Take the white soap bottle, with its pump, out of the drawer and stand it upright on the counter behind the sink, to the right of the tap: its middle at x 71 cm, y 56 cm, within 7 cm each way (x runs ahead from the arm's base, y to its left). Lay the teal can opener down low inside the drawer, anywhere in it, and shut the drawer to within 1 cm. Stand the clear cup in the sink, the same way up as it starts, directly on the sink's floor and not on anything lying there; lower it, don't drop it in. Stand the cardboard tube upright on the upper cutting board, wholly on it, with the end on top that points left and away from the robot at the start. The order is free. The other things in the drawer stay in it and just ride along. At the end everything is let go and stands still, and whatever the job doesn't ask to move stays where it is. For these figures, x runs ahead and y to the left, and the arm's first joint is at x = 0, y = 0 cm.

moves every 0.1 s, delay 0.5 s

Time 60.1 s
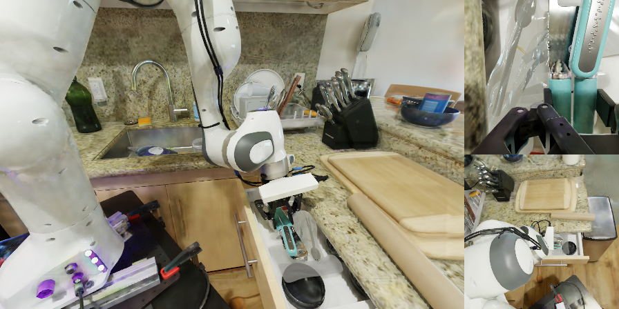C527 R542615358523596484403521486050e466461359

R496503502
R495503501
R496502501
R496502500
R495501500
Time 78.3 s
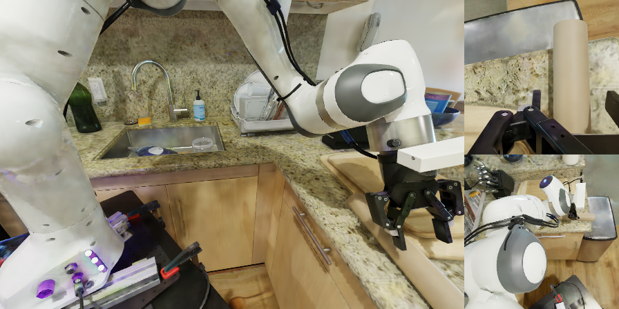C527 R587574309520587455402521497070e471461353

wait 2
R502512495
R503524491
R505536488
R508544486
R509538489
R509527493
R510517497
R511512500
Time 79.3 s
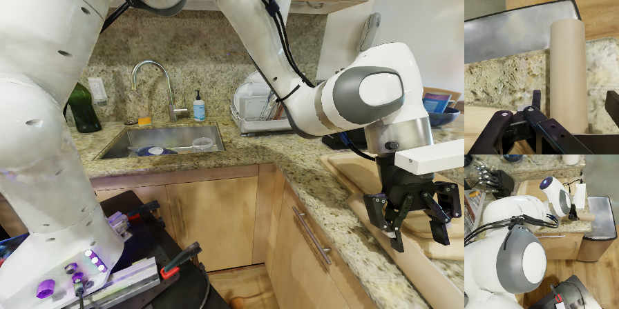C527 R586577308520587454402521497070e472462353

R511509501
R511509501
R510508500501501499460
R510508500501501499460
R509507499500501499460
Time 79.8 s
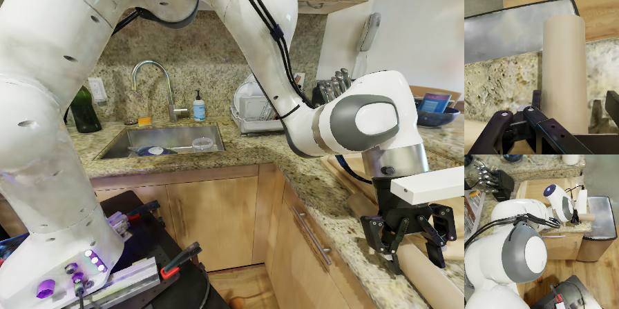C527 R586585305520586453402520496070e475466354

R507506498500501500460
R505504499500501500460
R502504500500500500460
R500504500500500501460
R500504500
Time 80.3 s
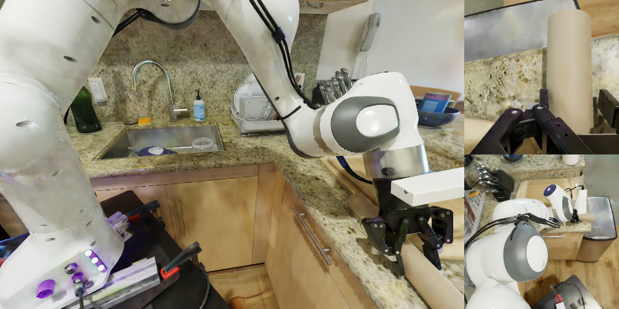C527 R587586305520587454402521497049e476467354

R500504500
R499504500
R499504500
R499491500
R499478500
R499466500
R498456500
R495460500
R491469499
R488479499
R488485499498499503490
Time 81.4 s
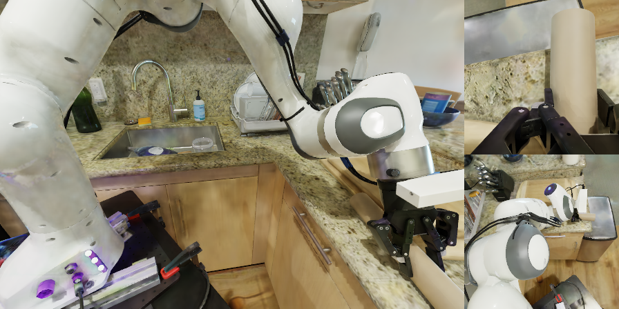C527 R589584305521586454402522497048e477467353

R487488499498499503490
R488488499498499502490
R489489500
R490492501
R492496501
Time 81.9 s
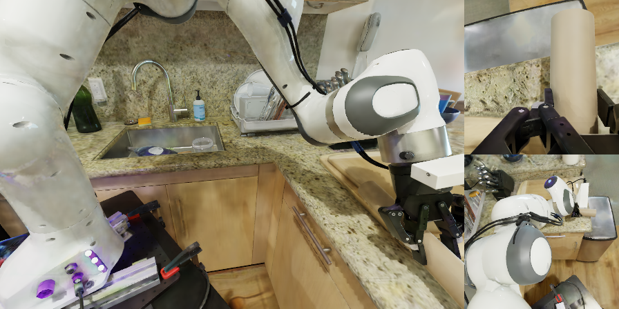C527 R591577305521587455403523498048e475464352

R495499500
R498501499
hold
R502501500
R503501500
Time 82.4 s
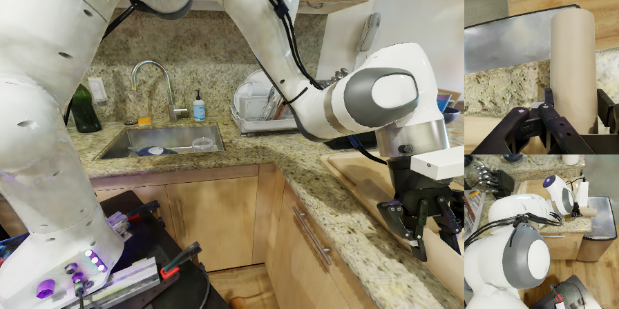C527 R589574305520586454402521497048e473463352

R503500500
R503500500
R503500500
R503500500
R503500500
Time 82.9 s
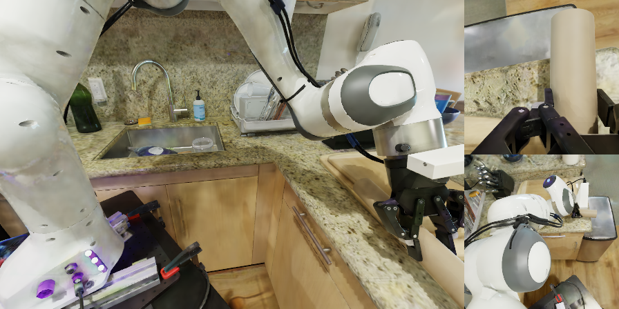C527 R588574305520587454402521497048e472461350

R503500500
R506496505504501499490
R509493510508502498490
R514486519516503497490
R517481527523504496490
R519476531528504497490
R518472532530504497490
R517471533530503497490
R517471534530503497490
R517473536530503497490
R518475537530502497490
R518478537530502497490
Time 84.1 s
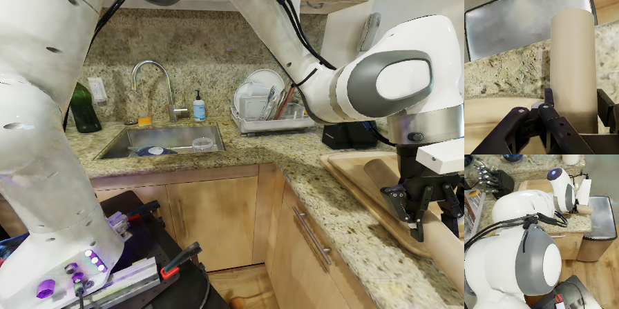C527 R594569313524594474404527509048e472459345

R519480536529502497490
R520484536529502496490
R521487536529502496490
R521492536530501495490
R523496534529501495490
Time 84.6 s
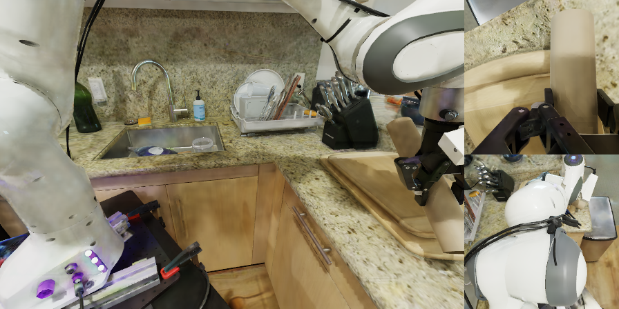C527 R601559325529595507407527526048e471456335

R526500533529502495490
R528502533529502494490
R529503533529502494490
R530502533529502493490
R530501532529503493490
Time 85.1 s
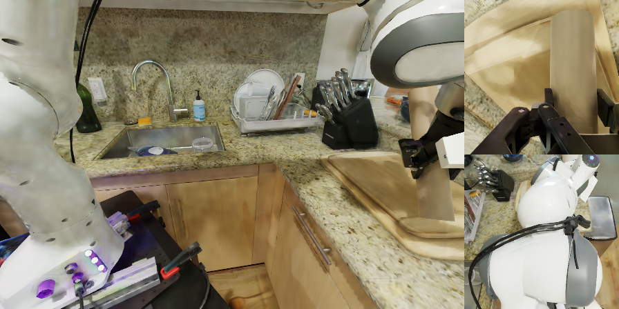C527 R606553338536586537411520540048e473457330

R530499530528503493490
R525499522521502494490
R521504515516501494490
R517507511512500495490
R515509509510500495490
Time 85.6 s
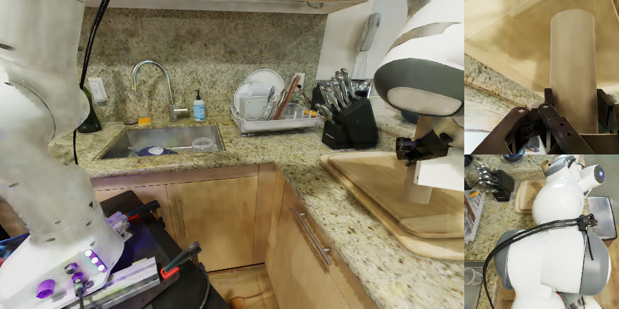C527 R613554350543566562414508551048e478461326

R514508507509499495490
R512507504507499495490
R511507502505499495490
R510506501504499496490
R509505501504499496490
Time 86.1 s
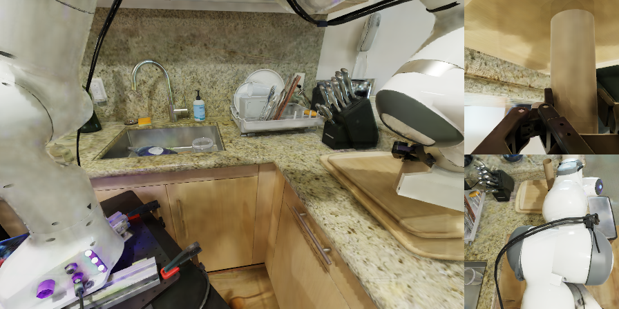C527 R617557356547553571417501555048e483466323

R509504502504499496490
R509504502504499496490
R508503501504499496490
R508503501504499496490
R508503501503499496490
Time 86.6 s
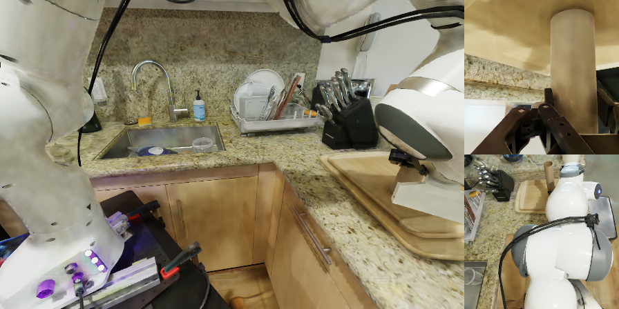C527 R618561357547551572417500555048e485469323

R508503501503499497490
R508503501503499497490
R508503501503499497490
R507503501503499497490
R505503500
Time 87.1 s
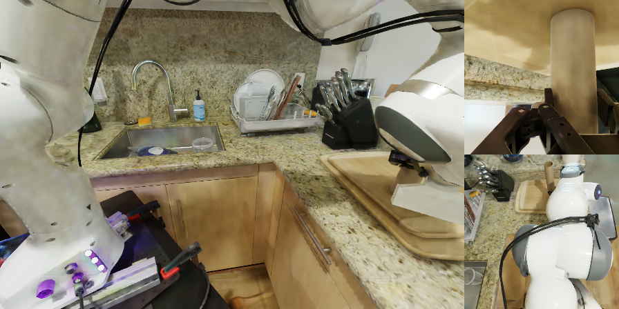C527 R618561357548550572417500555048e486470322

R503503500
R501503500
R499503500
R498503500
R498503500
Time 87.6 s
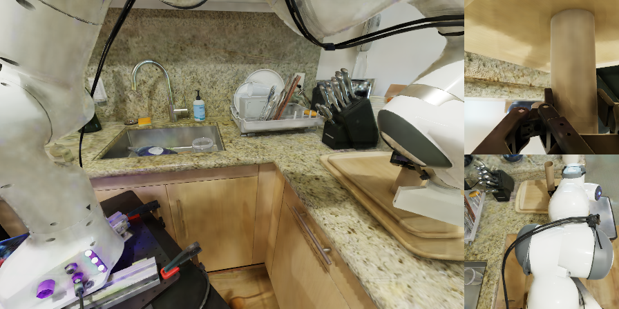C527 R620561357548547574416500554048e487471321

R498502500
R498502500
R498502500
R498502500
R498502500
R498502500499500501536
R498501500499500501536
R498500500499500501536
R499497500499500500529
R500492500499500499519
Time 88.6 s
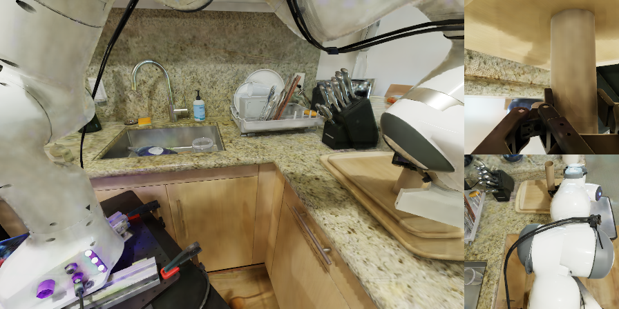C527 R621561358548546575416501554048e487472321

R501488500499500499510
R495482490
R488476481
R481469471
R473464464
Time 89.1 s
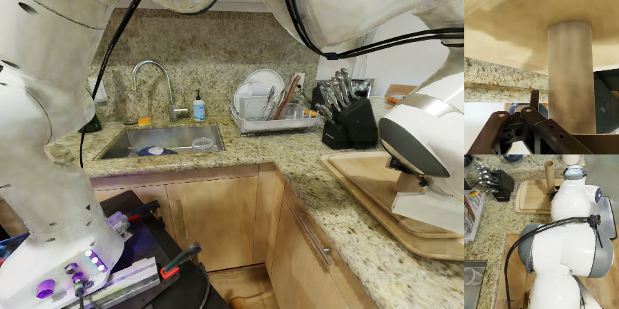C527 R620564357548547574416500554083e488472321

R469463465
R466451467
R465440470
R469439478501498500505
R472442485502498501505
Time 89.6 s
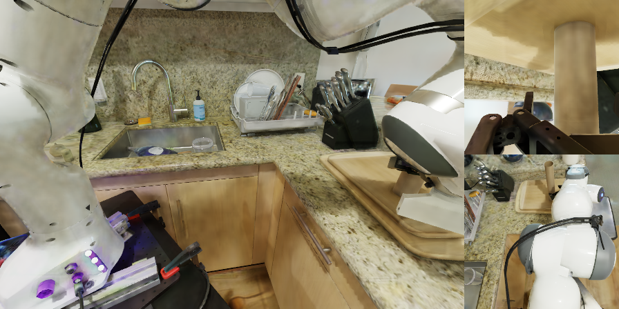C527 R619561351550547573417501556084e485470320

R477459494502499503500
R481475499502499503500
R485487501502499503500
R487492501502498503500
R489492501502498503500
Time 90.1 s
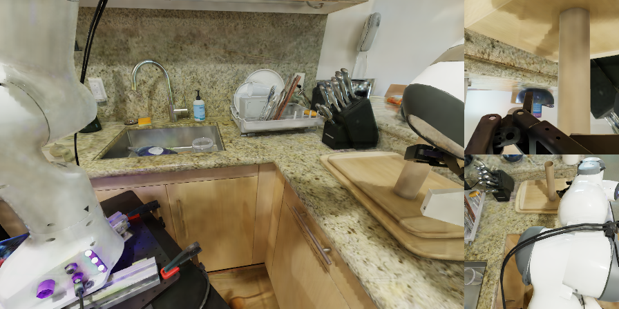C527 R613545339551546573417504555089e478461317

R490490501502499503500
R492490499
R493491499
R495494499
R497498500
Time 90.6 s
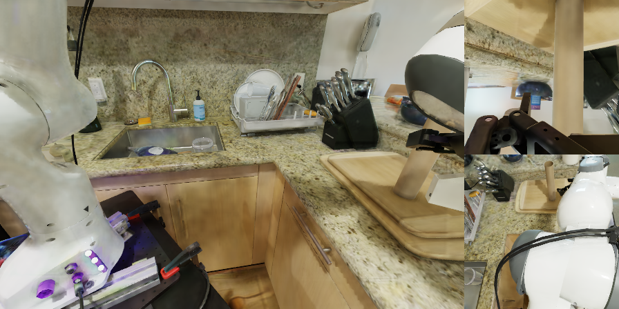C527 R610541339550547573416503555089e474457317

hold
R501502500
R502502500
R502501500
R502501500
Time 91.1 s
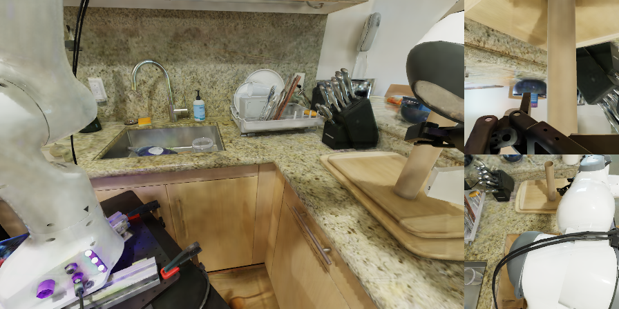C527 R608538339549547574416500555089e472456317

R502501500
R502501500
R502501500
R502501500
R502501500
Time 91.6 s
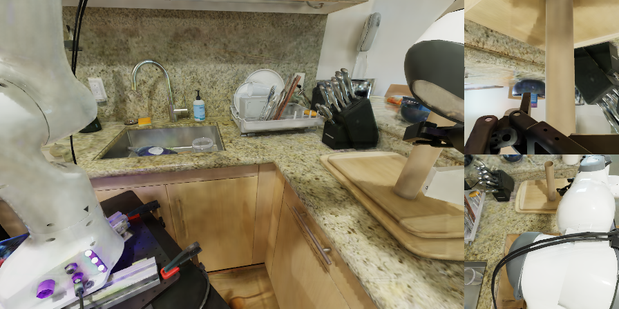C527 R608538339548547574416500555089e472456317

R502501500
R502501500
R502501500
R502501500
R502501500
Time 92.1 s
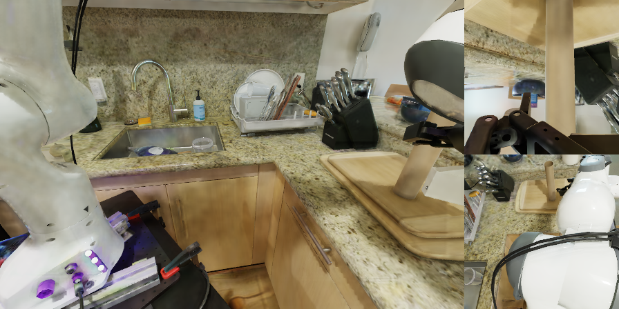C527 R608538339548547574416500555089e472456317

R502501500
R502500500
R503500500
R503499500
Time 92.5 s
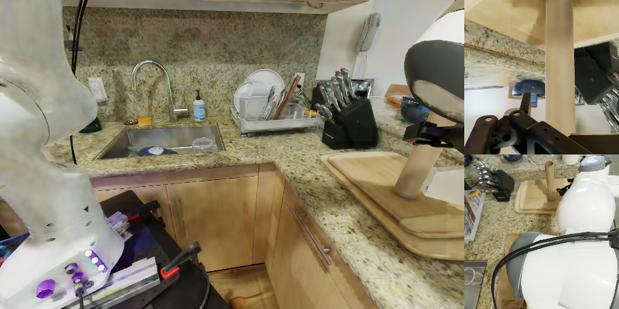C527 R608539339548547574416500555089e472456317

done
